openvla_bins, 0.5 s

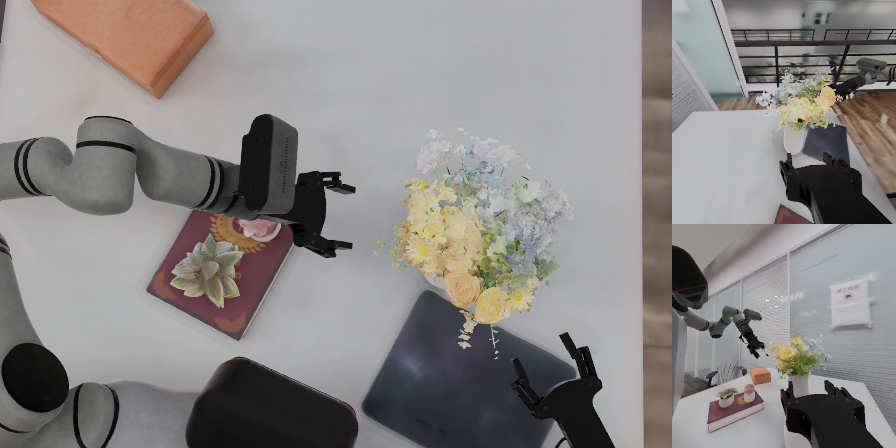R 251 161 1076, -45 -88 14, 89 -44 7, 63. L 5 -9 1074, 70 17 69, -6 98 -17, 64. Camera 1344, 0 -18 -98

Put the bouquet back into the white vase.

done
